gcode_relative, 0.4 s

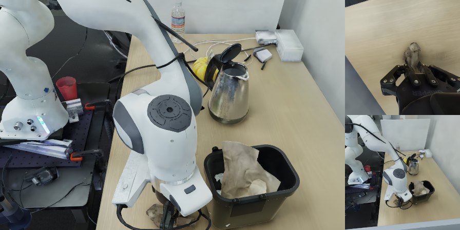R 363 -450 23, 0 0 -100, 37 93 0, 34. Camera 311 -756 656, 12 71 -69, 99 -16 0

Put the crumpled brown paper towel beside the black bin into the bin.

G91 G1 X-1.1 Y1.7 Z14.8 A-0.3 B0.1 C0.0 S0.0
